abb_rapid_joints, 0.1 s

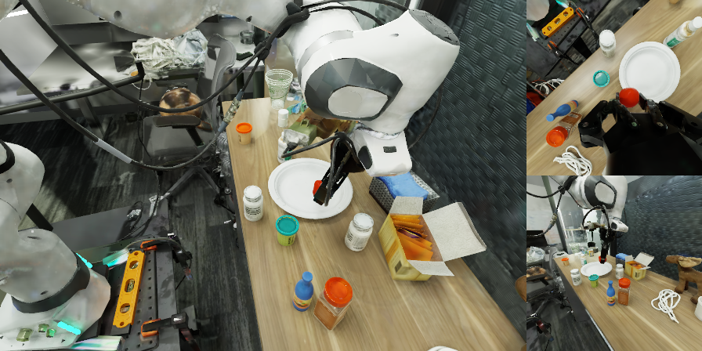R joints -9 12 3 -107 10 110 37, 565 -13 121, -15 21 -97, 73 68 3, 40. Camera 341 -361 549, 19 69 -69, 97 -26 0
MoveAbsJ [-8.9,12.3,3.5,-107.4,10.2,109.8,37.0], vmax, fine, tool0;
g_MoveTo 40.1;

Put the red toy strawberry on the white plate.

MoveAbsJ [-6.5,14.9,4.7,-106.3,8.4,111.5,40.3], vmax, fine, tool0;
g_MoveTo 0.3;
